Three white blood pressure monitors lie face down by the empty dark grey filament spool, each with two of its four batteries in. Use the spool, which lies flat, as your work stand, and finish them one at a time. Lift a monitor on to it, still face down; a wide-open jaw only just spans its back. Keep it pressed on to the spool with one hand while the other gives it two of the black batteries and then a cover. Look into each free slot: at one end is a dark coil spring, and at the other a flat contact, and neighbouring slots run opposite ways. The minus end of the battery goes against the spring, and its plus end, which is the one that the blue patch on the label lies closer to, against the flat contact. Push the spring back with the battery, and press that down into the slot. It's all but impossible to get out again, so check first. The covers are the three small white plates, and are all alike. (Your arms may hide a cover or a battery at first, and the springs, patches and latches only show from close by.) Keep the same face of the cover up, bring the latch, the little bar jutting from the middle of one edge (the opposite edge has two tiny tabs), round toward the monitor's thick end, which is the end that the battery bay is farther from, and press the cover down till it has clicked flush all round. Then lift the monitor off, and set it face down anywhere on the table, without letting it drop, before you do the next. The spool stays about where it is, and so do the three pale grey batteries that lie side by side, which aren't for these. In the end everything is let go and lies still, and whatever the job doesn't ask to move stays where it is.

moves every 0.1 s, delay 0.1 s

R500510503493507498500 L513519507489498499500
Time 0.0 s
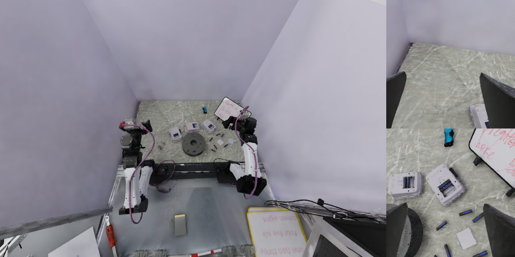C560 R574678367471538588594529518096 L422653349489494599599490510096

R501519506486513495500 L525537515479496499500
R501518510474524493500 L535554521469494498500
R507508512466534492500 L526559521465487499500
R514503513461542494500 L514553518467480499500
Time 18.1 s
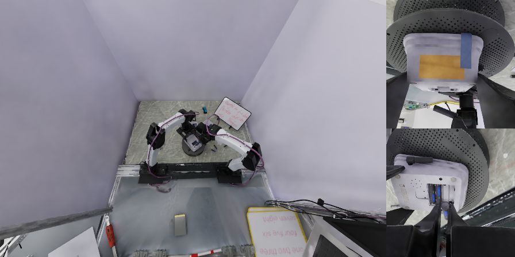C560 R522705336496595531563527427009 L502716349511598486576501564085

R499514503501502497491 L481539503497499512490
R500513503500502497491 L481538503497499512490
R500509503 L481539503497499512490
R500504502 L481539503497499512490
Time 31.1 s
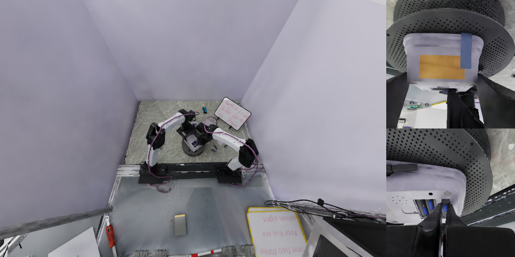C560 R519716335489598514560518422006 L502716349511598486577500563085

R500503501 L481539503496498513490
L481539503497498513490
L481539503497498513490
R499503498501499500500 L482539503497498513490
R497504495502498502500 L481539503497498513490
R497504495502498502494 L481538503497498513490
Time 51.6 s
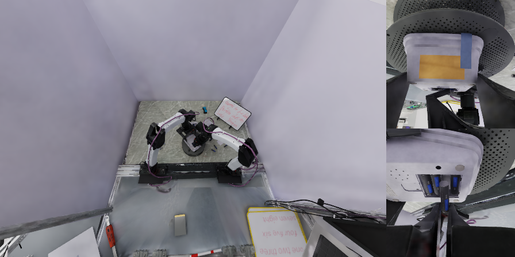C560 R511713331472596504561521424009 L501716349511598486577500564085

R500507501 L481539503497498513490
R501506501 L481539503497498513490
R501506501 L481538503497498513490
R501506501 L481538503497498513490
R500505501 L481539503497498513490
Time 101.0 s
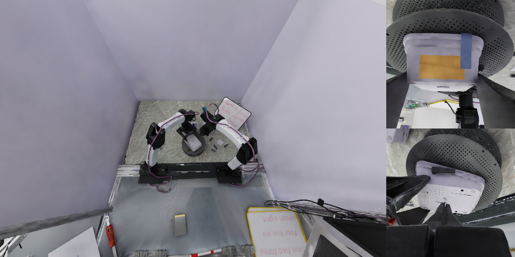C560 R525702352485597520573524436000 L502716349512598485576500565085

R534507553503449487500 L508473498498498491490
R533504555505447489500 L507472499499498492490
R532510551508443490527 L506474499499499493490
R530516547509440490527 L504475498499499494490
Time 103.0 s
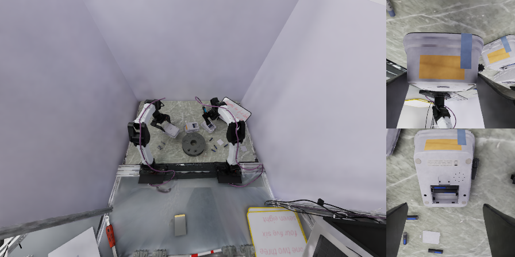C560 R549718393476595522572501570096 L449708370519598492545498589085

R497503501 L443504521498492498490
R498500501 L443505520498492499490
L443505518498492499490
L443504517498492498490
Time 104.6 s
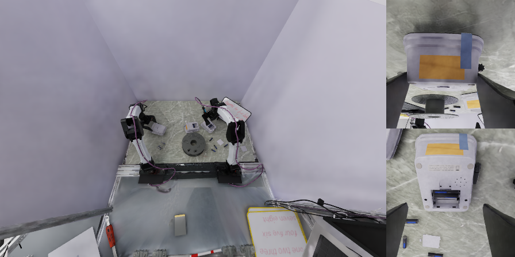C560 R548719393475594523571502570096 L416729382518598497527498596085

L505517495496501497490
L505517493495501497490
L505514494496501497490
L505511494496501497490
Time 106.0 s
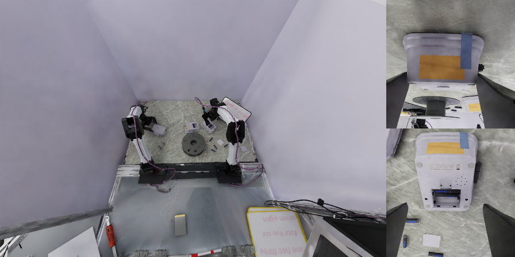C560 R548719393475594522571502570096 L417733381520598494528500596085

L501501499
hold
L500501499499500500514
L500501499499500500512
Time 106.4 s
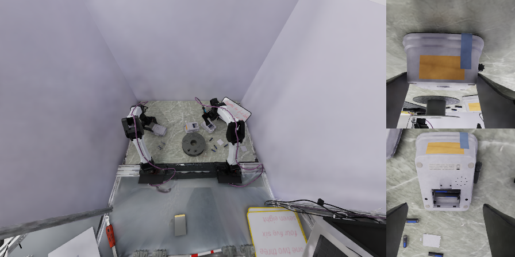C560 R548719393475594522571502570096 L417733381520598494528500596085

L500501499499500500512
L498501499
L496500500
L496500500
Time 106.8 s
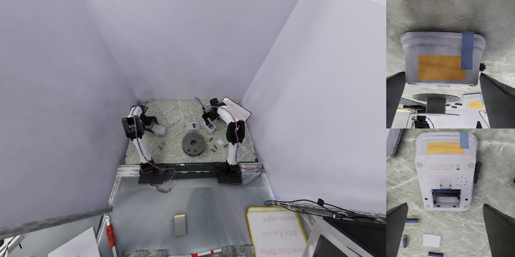C560 R548719393475594522571502570096 L418733381523597493528501596096

L496500500
R493503507502500501500 L495494501
R486506513503500502500 L495489502
R479509520505500503500 L495483502
R474513527506501505500 L495478504
R480518525506502504500 L495469507503500502500
R487521521505502504500 L495462506503500502500
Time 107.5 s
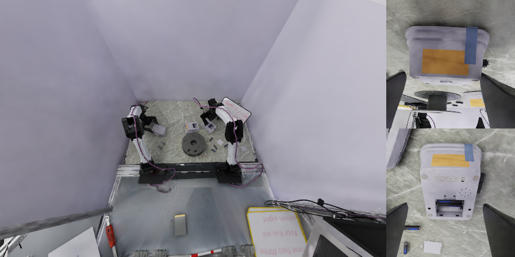C560 R543722395474594523570502571096 L418731380523597491528503596096

R493521515504502503500 L496454505503500502500
R495524511503502503500 L496448503503500502500
R496525507 L497445501
R497523506 L497443500
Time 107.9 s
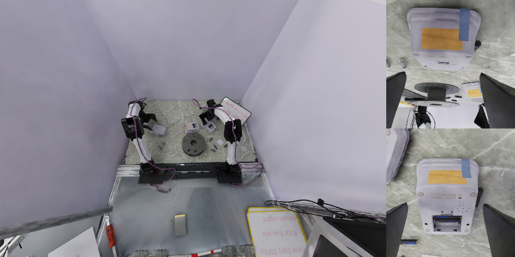C560 R542726398473593526570500571096 L418722382523597492528502596096

R496517506 L498456498
R496514506 L498470496
R497512505 L498485495
R497511505 L498489497
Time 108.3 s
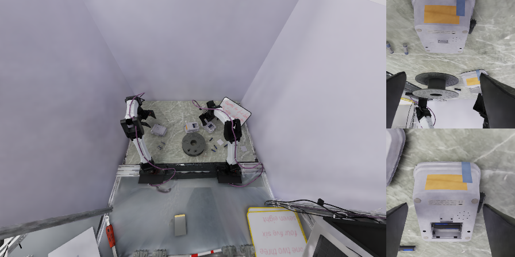C560 R541729399473592527571500571096 L417712382522597492528501596096

R497511503 L497489500
R497510503 L497490502503500502500
R497510503 L497490503503500502500
R498510503 L497491503503500502500
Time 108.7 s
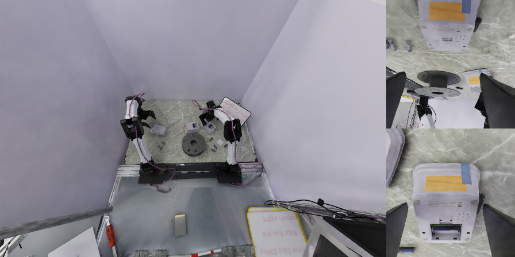C560 R541729399472592528571500571096 L418711381522597490528503596096

R498509502 L498493502
R498506501 L499495501
R499502501 L500496500
L500497500
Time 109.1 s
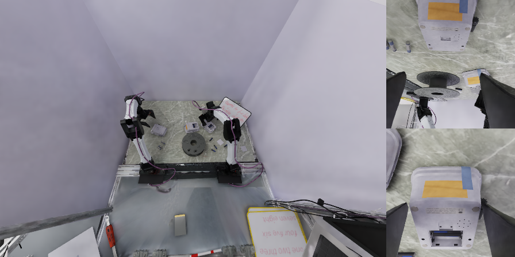C560 R541732399472592527572501570096 L417710382521597492528502596096

L500498500
hold
hold
hold
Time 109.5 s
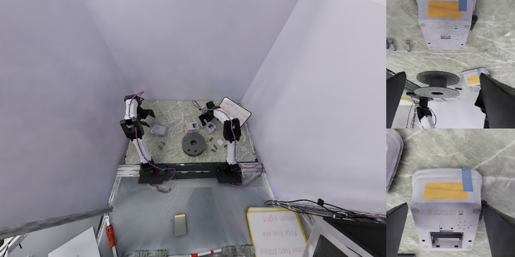C560 R540732400471592528571501570096 L417709382521598493528501596096

L500502500
L500502500
L500502500
L501502500
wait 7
R500499499500500499460
R500499499500499499460
R498490503502499500460
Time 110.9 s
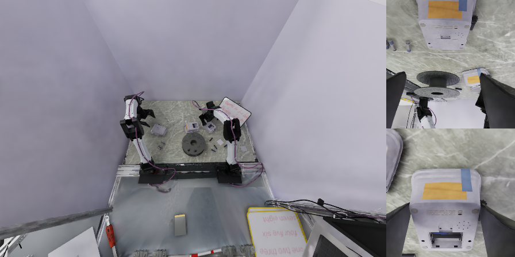C560 R540732400471592528571501570087 L417709382521598493528501596096

R498481508505500501460
R498467508505500501460
R498453507504500501490
R498439507505500501490
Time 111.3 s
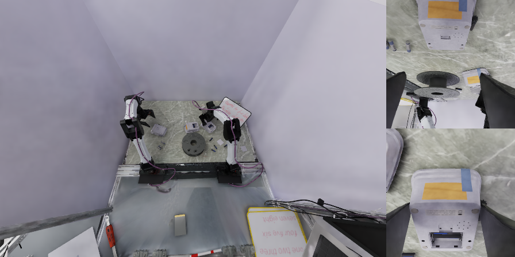C560 R541731399472592527571502570087 L417709382521598493528501596096

R498431507506500502490
R499432503505500501490
R500432499503500501490
R491445486
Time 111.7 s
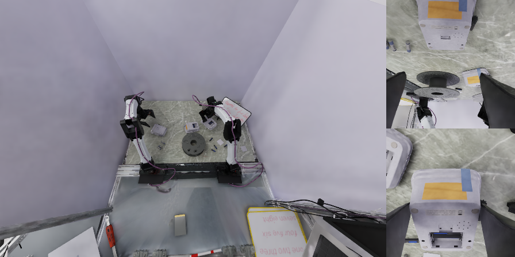C560 R540717402471591529571501570087 L417709382521598493528501596096

R483461473
R477480461
R472483455500502500490
R471478462504503501490
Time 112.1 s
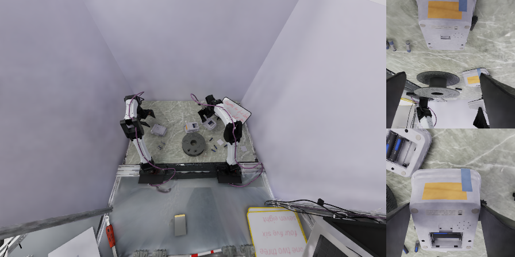C560 R534712391471593523569504572087 L417709382521598493528501596096

R474475469507505502490
R475475472508506502490
R474476474508506502490
R474478475508506502490
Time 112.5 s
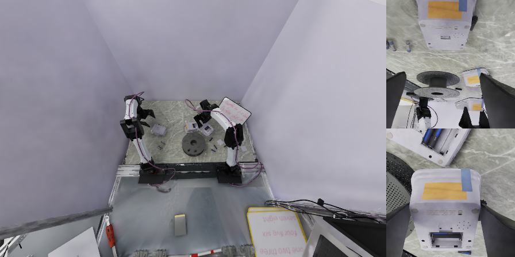C560 R527711380472593522570505572087 L417709382521598493528501596096

R473481473508506503490
R473483472508506503490
R474483473508506503490
R472482474508506503490
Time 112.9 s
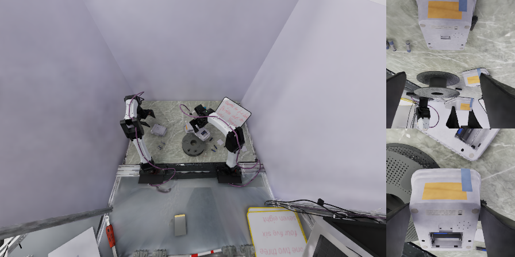C560 R519711368473594522570504571087 L417709382521598493528501596096

R472483474508507504490
R473484475508507504490
R473485473507507504490
R474484475507507504490
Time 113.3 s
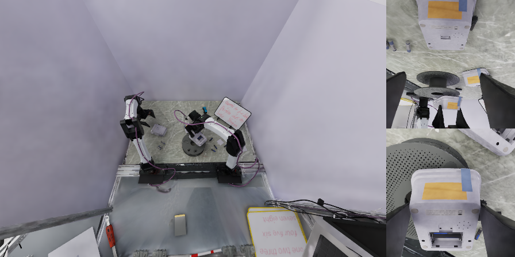C560 R510711355474594522571503570087 L417709382521598493528501596096

R475485479507507504490
R481485485507507504490
R490491495508507505490
R497495502509506506490
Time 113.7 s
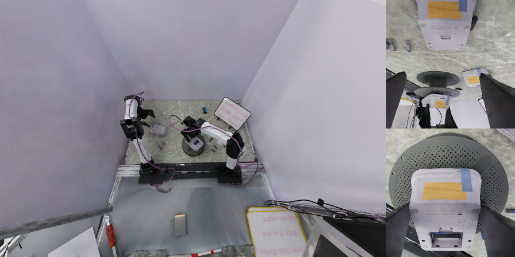C560 R504712346474594522572503570087 L417709382521598493528501596096

R501497506509505506490
R498494509508504505490
R495491512508504505490
R494493512507503503490
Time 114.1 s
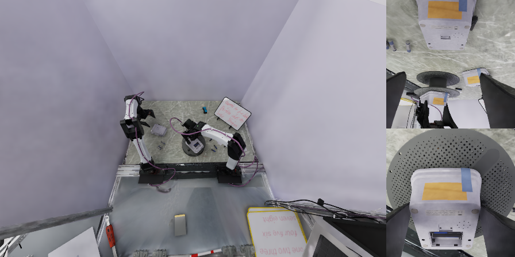C560 R505715344474594524573503568087 L417709382521598493528501596096

R496496511506503502490
R497498510505503501490
R497500510504503501490
R497502509504503500490
R498504509503503500490
R497503508503502500490
R498503509503502500490
R497503508503502500490
R497503508503502500490
R497503508503502500490
R497503508503502500490
R497503508503502500490
R497503508503502500490
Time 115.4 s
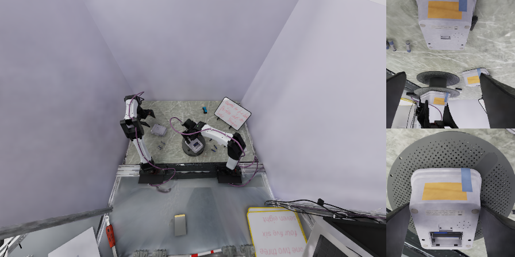C560 R504715345474593525574503567087 L417709382521598493528501596096

R497503507503501500490
R498503506
R498503505
R499503504
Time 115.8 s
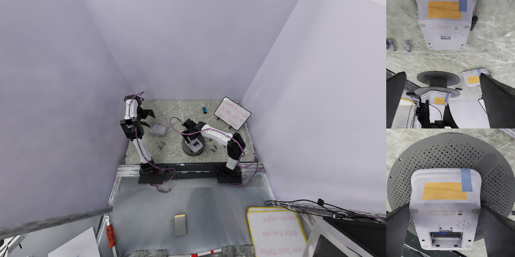C560 R504715346474593527574502567087 L417709382521598493528501596096

R499503504
R499503504
R499503503
R499503502
R500503501
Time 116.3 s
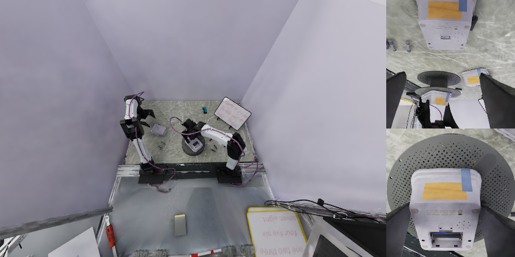C560 R503715347474592528575501566087 L417709382521598493528501596096

R500503501
R500501499
R501499498
R501499498500500499514
R502499499500501499510
R502499499500501499510
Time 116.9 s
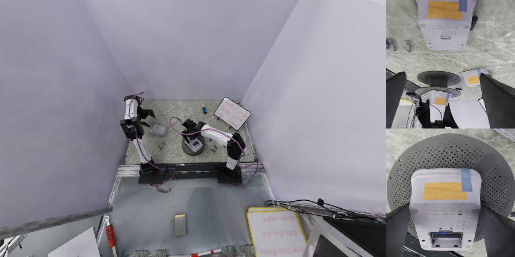C560 R503715347474592528575501566090 L417709382521598493528501596096

R502498498
R503495497
R503495497
R503495497
R503491497
R503488496
R502482497
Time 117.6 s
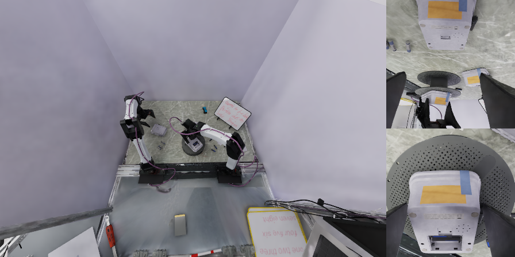C560 R504716347475593528575500566095 L417709382521598493528501596096

R501476498
R499465500
R500459499
R509445498500502500500 L521496492501504501500
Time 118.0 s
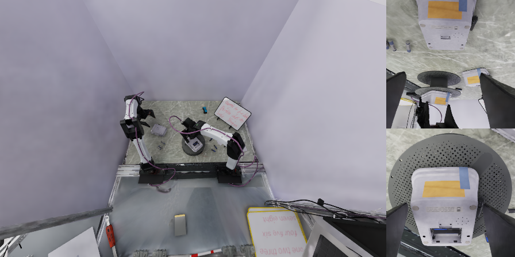C560 R503711347475593528575501566095 L417709382521598493528501596096

R518435496499505499500 L542493483501508503500
R545448495496515497500 L561488476503512504500
R570467493493525495500 L569477477507513506500
R593487492490533493500 L566473480510512507500
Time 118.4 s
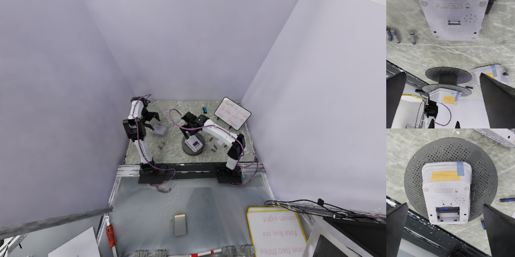C560 R505696348474592530579502561095 L430710375519597486538506592096

R599495492488536492500 L562477481509509507500
R595498490488536494500 L560483480508509507500
R590499490488535495500 L561486479507508506500
R589503489488535497500 L562487478507508506500
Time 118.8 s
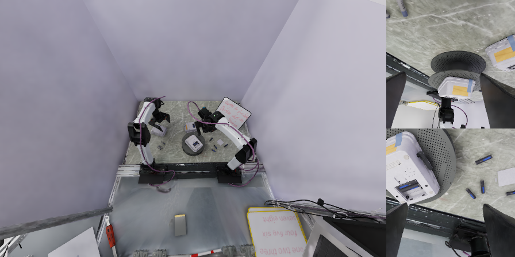C560 R533693349489595529596502529095 L452704367512599490552503585096

R587504488487535498500 L562486479507508506500
R581518487486538500486 L562488478508508505500
R573530485485540502486 L563489479508508505500
R560548484484541504470 L563488481509508504500
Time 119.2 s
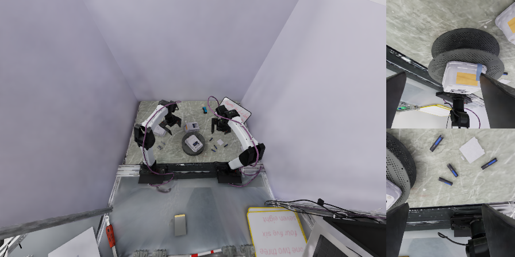C560 R560695350503598521599500489088 L473703358505599491564504576096

R548557488486542507480 L565488484510507504500
R540563495490543509466 L565494483508507505500
R536566501493543510479 L564500481506507506500
R536569505494544510466 L542506489504504505500
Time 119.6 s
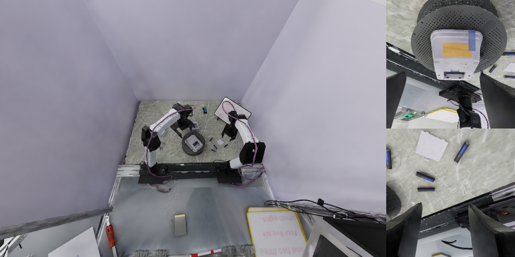C560 R578712345506600503585497448051 L495700350502600498574499567096

R535569507496544511480 L519508497504500504500
R522552508499531509485 L500507504503497503500
R509535508502518506500 L494506510503495502500
R498516509504507504500 L496504509503496501500
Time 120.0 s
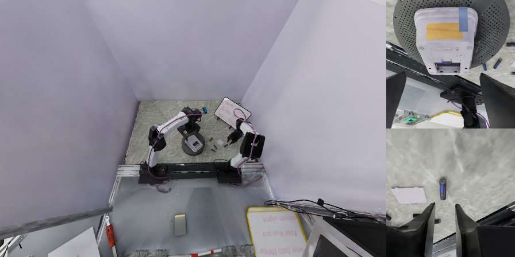C560 R590732345499600495558496418024 L504702346499600499578502563096

R494508506503502503500 L497501509503497500500
R494506501500501504500 L498499509503497500500
R493505497499500504500 L498498508503498500500
R493505495498500504500 L498498508503498500500
